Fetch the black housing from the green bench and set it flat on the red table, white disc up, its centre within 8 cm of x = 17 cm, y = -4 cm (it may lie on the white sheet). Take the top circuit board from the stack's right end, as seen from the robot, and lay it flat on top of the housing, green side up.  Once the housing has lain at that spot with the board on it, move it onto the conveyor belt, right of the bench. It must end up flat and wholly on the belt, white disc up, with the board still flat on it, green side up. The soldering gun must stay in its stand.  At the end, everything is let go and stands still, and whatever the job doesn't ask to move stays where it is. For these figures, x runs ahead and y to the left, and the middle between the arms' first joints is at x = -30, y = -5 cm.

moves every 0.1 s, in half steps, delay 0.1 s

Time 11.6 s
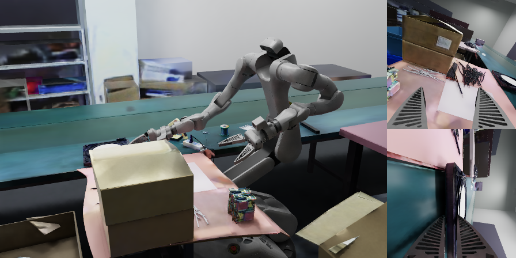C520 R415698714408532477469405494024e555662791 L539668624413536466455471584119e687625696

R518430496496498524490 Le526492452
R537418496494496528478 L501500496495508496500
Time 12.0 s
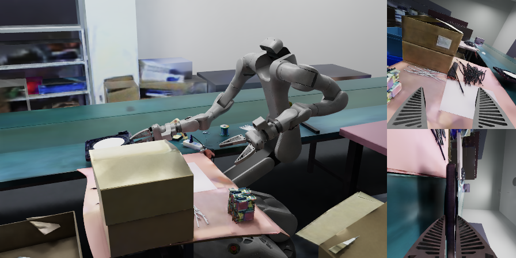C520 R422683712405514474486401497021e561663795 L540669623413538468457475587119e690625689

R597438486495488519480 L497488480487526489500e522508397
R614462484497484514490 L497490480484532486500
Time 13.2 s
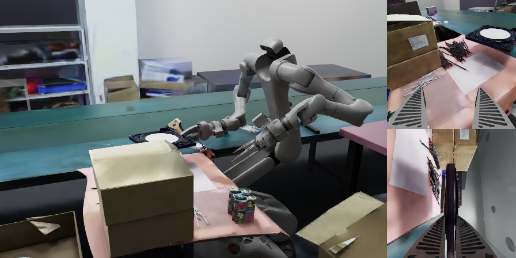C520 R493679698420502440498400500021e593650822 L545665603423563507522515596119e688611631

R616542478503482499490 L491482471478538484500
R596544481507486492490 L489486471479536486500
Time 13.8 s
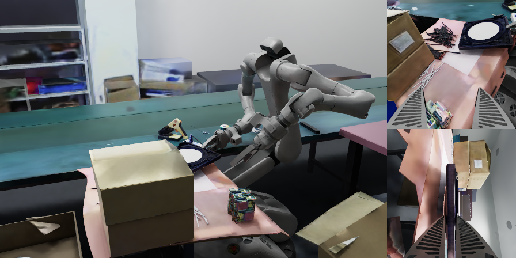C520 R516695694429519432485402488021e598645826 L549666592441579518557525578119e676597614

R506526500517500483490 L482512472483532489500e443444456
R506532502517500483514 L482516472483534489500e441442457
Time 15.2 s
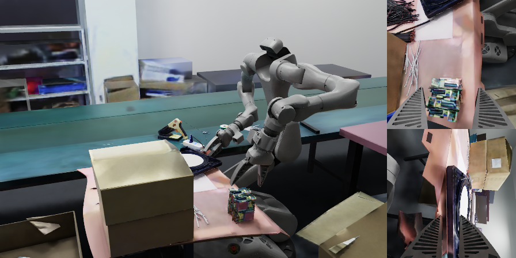C520 R520701697432535435474406477038e598642829 L553679573470594516590523536119e652582600

L466490518502504507500
L476492515
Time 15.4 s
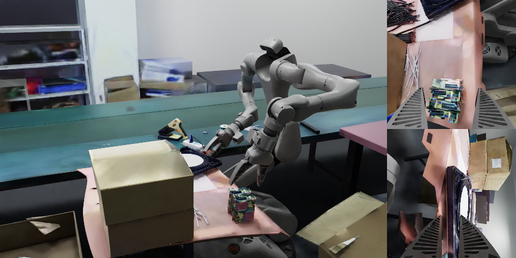C520 R520700697432535435474406477038e598642829 L551679574469594516590524536119e652582600

L485494507
L490496505
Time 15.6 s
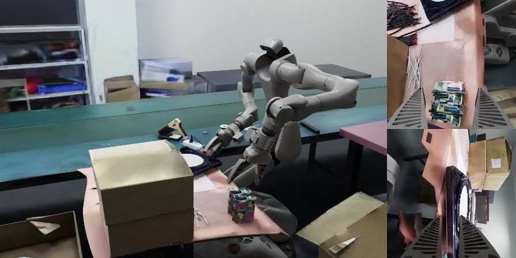C520 R520700697432534435475406477038e598642829 L550678575468593517590524535119e651582600

L495498502
hold
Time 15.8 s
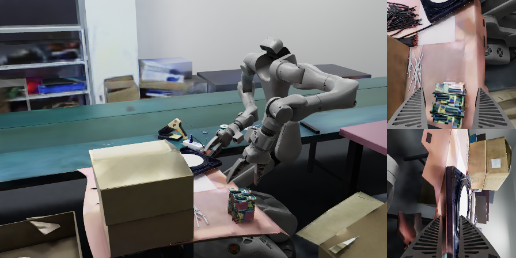C520 R520700697432534435475406477038e599642829 L550678575468593517590525535119e651582600

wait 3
L497508501500498500500
L496518501500494500500
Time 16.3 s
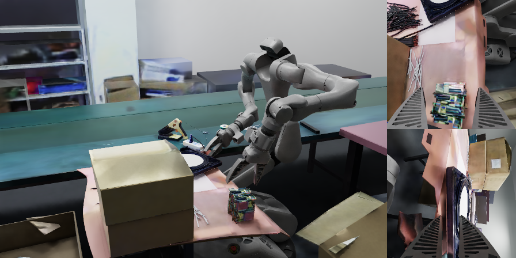C520 R520700697432534435474406477038e599642829 L549678575467593517590526536119e651582600

L496530501501492498500
L496536501499492497500
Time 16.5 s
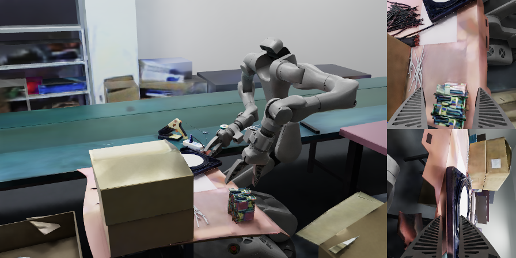C520 R520700697432534435475406477038e599642829 L548681575467593516589525538119e651582600

L494536504499496497494
L495534502499498497494
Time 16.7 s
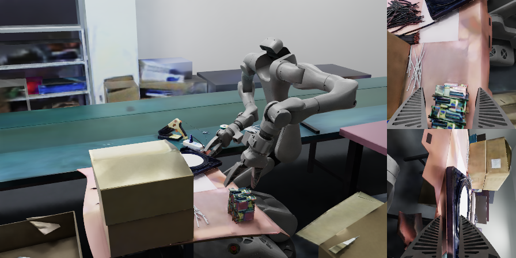C520 R520700697432534435475406477038e599642829 L547684576467593516589525539114e650582600

L496528501499498497495
L499524497
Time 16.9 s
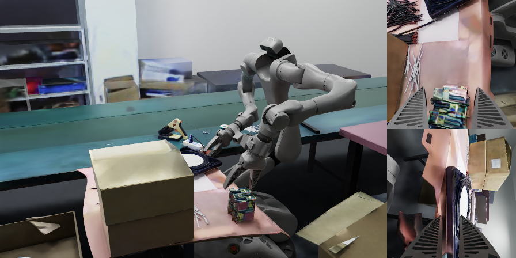C520 R520700697432534435475406477038e599642829 L546686577467593516589525539112e649583599

L501514496501498498460
L505508493500500500460
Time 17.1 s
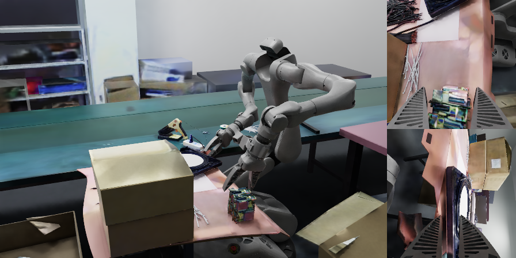C520 R520700697432534435475406477038e599642829 L546687577467593515588525540090e648583599

L503504497500500500460
L503504499499500497460
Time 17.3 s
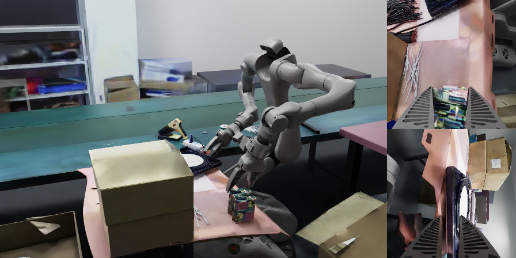C520 R520700697432534435475406477038e599642829 L546687577467593516588525539079e648583599

L503504497499498497460
L505504498499498497460
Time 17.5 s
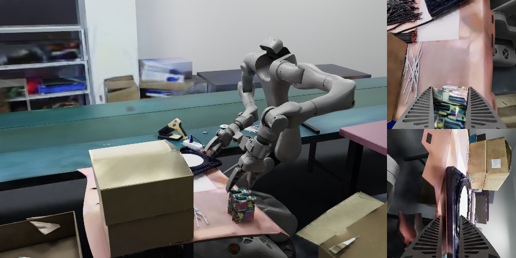C520 R520700697432534435475406477038e599642829 L546687577467593515588525539079e648583599

L505506498
L505506498
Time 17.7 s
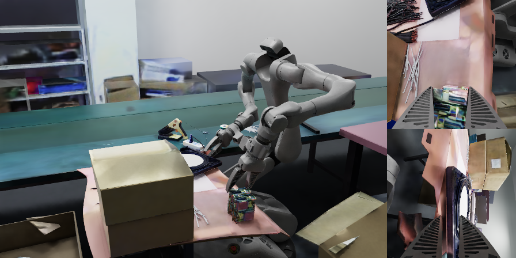C520 R520700697432534435475406477038e599642829 L546687577467593515588525540079e648583599

L505504498
L505504498
L505504498
L505504498
L505504498
L505504498
L504494501
L502484505500502500490
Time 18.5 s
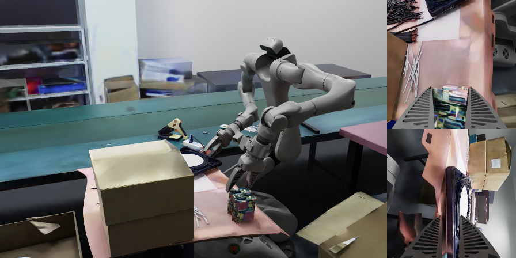C520 R520700697432534435475406477038e599642829 L546687577467593515588525540079e648583599

L499466515497504503490
L492452523494506504490
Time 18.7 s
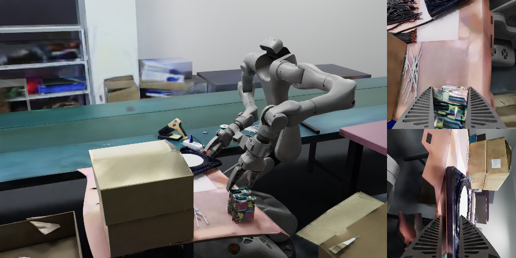C520 R520700697432534435475406477038e599642829 L546684578467593515589526538079e650582600

L489450536487514508490
L483450547481520512490
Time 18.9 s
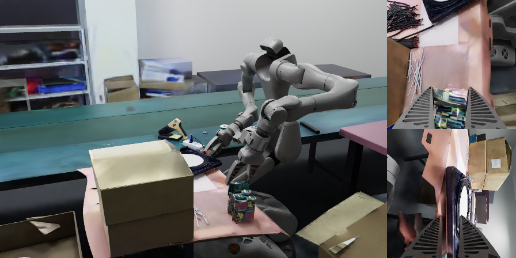C520 R520700697432534435475406477038e599642829 L545679582465593512590529533079e653582601

L477458558474528520490
L472466560468534525490
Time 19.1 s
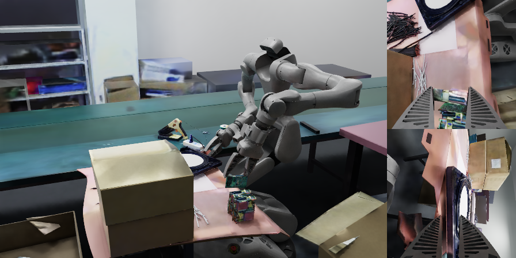C520 R520700697432534435475406477038e599642829 L542674589459591505590540517079e660583603

L472474564468538525490
L472480564466538524490
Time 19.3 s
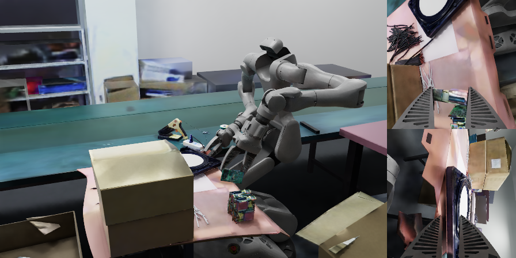C520 R520700697432534435475406477038e599642829 L539672593453588501588547503079e663583605

L472488571466540524490
L470488578466542524490
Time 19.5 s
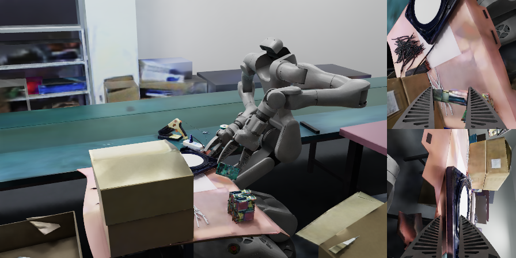C520 R520700697432534435475406477038e599642829 L535670601443582496581555479079e668584607

L469496587463542525490
L467502592463542525490
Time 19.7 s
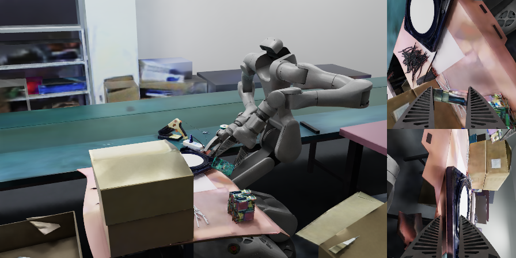C520 R520700697432534435475406477038e599642829 L532670607437577494574557464079e669585608

L467508599466542524490
L464512600466542524490
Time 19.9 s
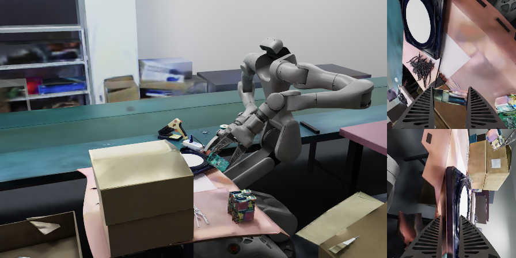C520 R520700697432534435475406477038e599642829 L528671616430571494562557446078e670586609

L464512600468540525490
L462510599468538525490e474532484
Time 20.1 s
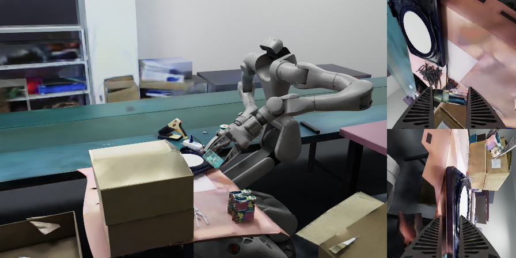C520 R520700697432534435475406477038e599642829 L525672626423564496548554430078e668589607

L460512600466540524490e459538477
L452502598465542528490
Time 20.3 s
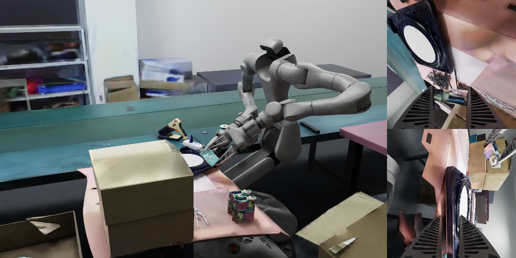C520 R520700697432534435475406477038e599642829 L521675636418557500533547418078e665592605

L452504598465542528490
L455510596465542528490
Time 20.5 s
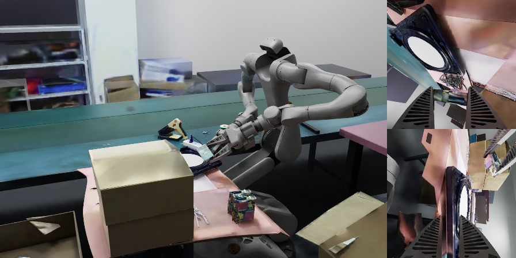C520 R520700697432534435475406477038e599642829 L517676646413549506515538409078e657595602

L456510593465540526490
L456512586468536523490e392526474
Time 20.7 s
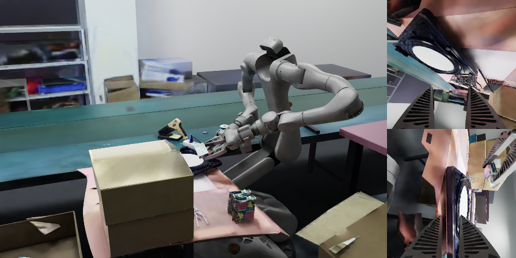C520 R520700697432534435475406477038e599642829 L514680659411543515496525403078e645597598

L454524579472532520490e435572487
L435516568469530527490e497632509
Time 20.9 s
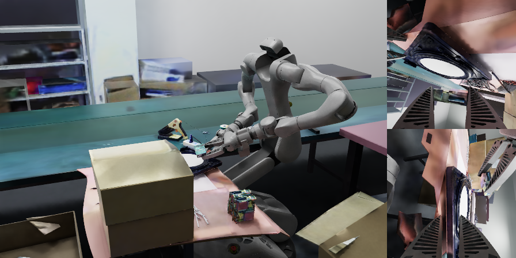C520 R520700697432534435475406477038e599642829 L514684664411541519488519403078e642603598

L422526563469528527490e515664529
L417536570476526525490e508672541
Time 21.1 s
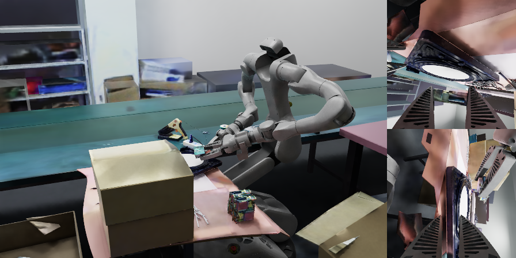C520 R520700697432534435475406477038e599642829 L512688668411539522481512403078e643612600

L424528558484518520490e492638540
L440510519493504512490
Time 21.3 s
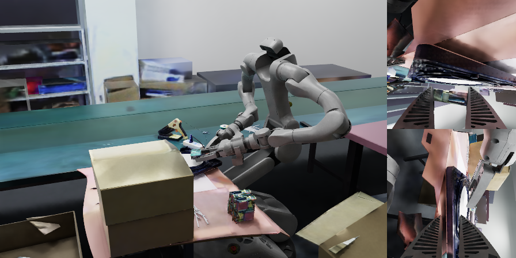C520 R520700697432534435475406477038e599642829 L505692675410535527473504404078e643625603

L476514502498500506490
L492518499
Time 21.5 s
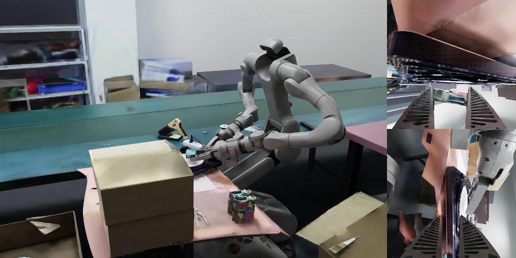C520 R520700697432534435475406477038e599642829 L502695676410533527473503404078e642630605

L494508498
L496500501
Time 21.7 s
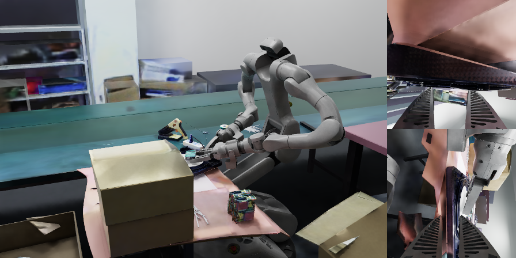C520 R520700697432534435475406477038e599642829 L502696676409533527473503404078e642631606

hold
hold
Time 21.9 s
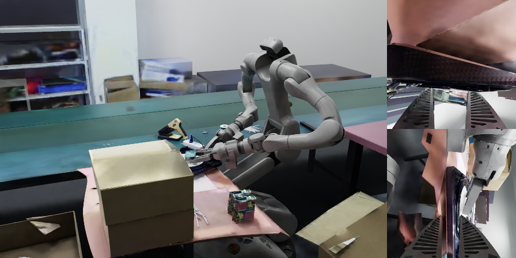C520 R520700697432534435475406477038e599642829 L502695676409533527473503404078e642631606

hold
L498498499500500500540
L500498500500500500540
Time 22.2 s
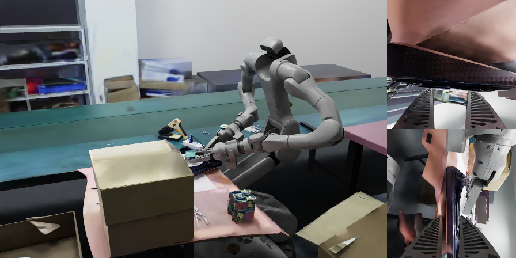C520 R520700697432534435475406477038e599642829 L502695676409533527473503404083e642631606

L500500500500500500537
L500500500500500500512
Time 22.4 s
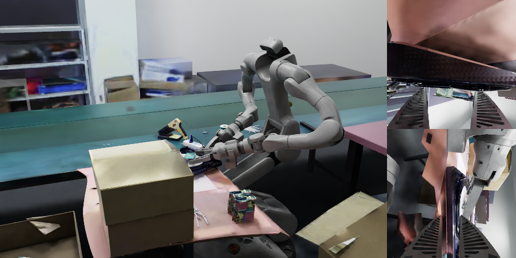C520 R520700697432534435475406477038e599642829 L502695676409533527473503404117e642631606

hold
hold
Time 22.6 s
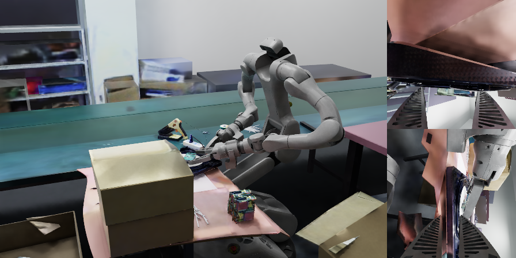C520 R520700697432534435475406477038e599642829 L502695676409533527473503404119e642631606

hold
hold
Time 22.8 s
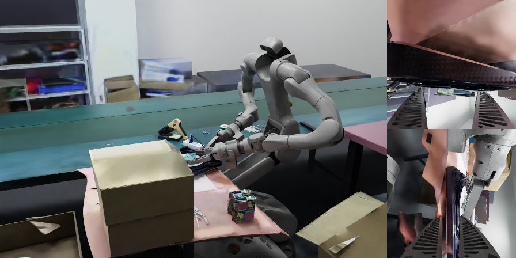C520 R520700697432534435475406477038e599642829 L502695676409533527473503404119e642631605

L510494497
L519488494
L538482482
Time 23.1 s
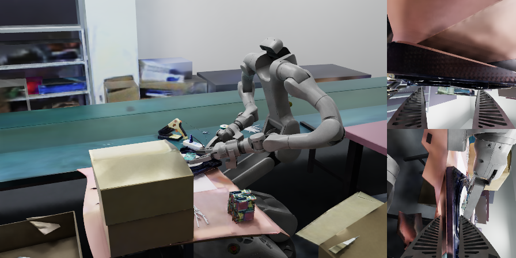C520 R520700697432534435475406477038e599642829 L503694675409532527472502404119e643628604

L554478475
L570480464
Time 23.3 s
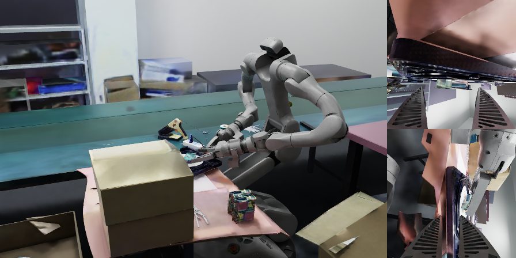C520 R520700697432534435475406477038e599642829 L507690672409532526473502404119e643621602

L581482453e497376473
L589490447e539396497
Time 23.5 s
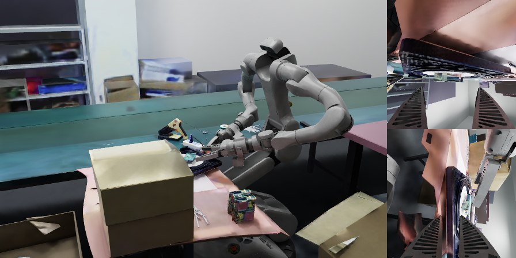C520 R520700697432534435475406477038e599642829 L512684666408529526473500404119e644611599

L604506442501502492500e607432528
L622506427503500491500e651442552
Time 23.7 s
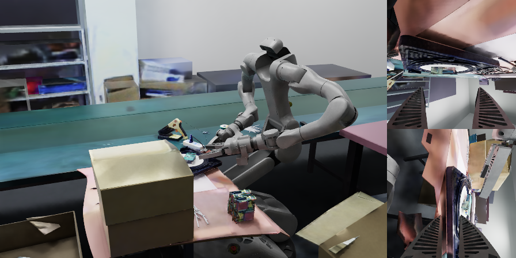C520 R520700697432534435475406477038e599642829 L517681662408529528471500404119e651604601

L631506407502498488500e664438570
L623510406502496488500e637442573
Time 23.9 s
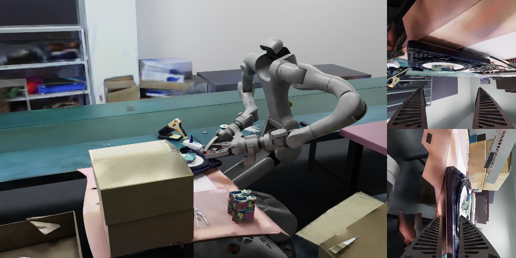C520 R520700697432534435475406477038e599642829 L528680654409530529470501405119e664599606

L601498415502494494500
L571490432
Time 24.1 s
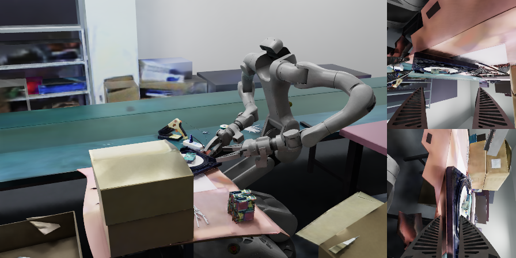C520 R520700697432534435475406477038e599642829 L540679645409532528471502404119e676593613

L553490447e559484553
L528496470e541500540
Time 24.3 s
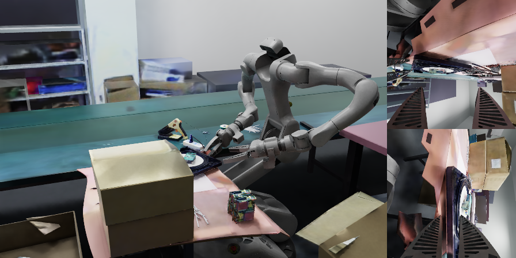C520 R520700697432534435475406477038e599642829 L544678641409532528471502404119e681592618

L507500479
L500502494
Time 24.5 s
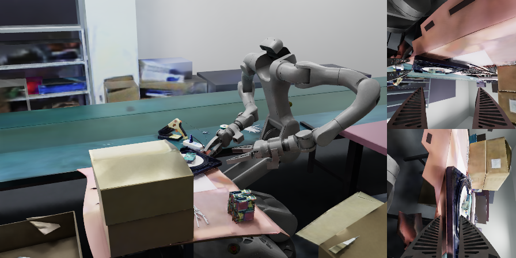C520 R520700697432534435475406477038e599642829 L544677640409532527472502404119e683592619

L501502496
L501502496
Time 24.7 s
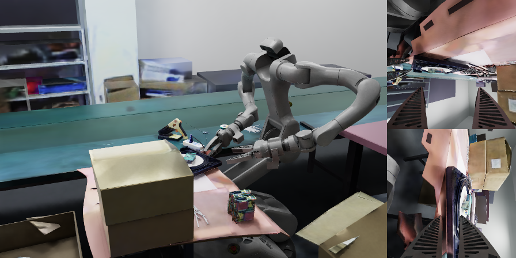C520 R520700697432534435475406477038e599642829 L544677640409532527472502404119e683592619

L501504498
hold
hold
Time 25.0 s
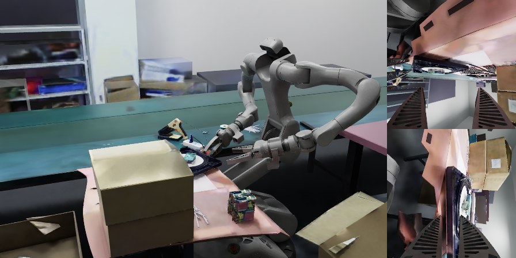C520 R520701697432535435474406477038e599643828 L545678640409532527472502404119e683592619

hold
R490502488
R479504475
R474498472
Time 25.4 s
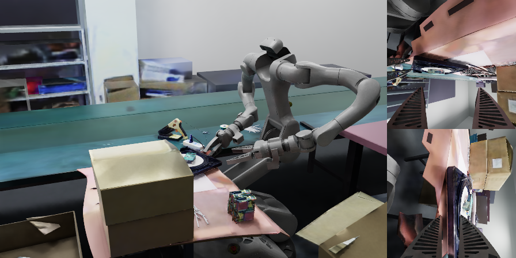C520 R518701695432535435474406476038e598644827 L545678640409532527472502404119e683592619

R475496474
R485496484499500502462
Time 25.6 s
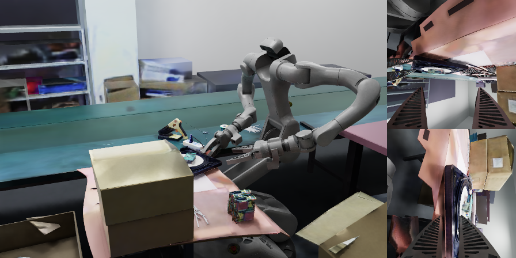C520 R516701693432535435474406477038e598646825 L545678640409532527472502404119e683592619

R494496494499500502462
R499496497499500502474
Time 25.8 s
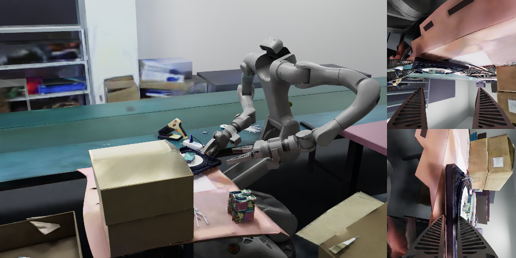C520 R515701692432535435474406477027e598647824 L545678640409532527472502404119e683592619

R499496497500498500474
R501498498500498500474
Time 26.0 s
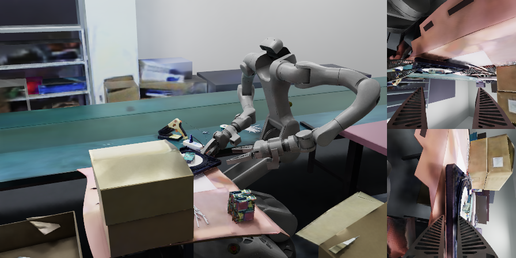C520 R515701692432535435475406477027e598647824 L545678640409532527472502404119e683592619

R501498498
hold
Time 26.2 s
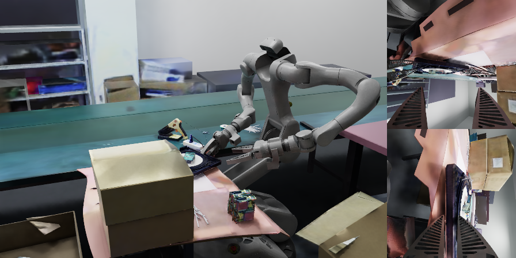C520 R515701692432534435475406476027e597647824 L544678639409532527472502404119e683592619

hold
hold
R501490498494500504490
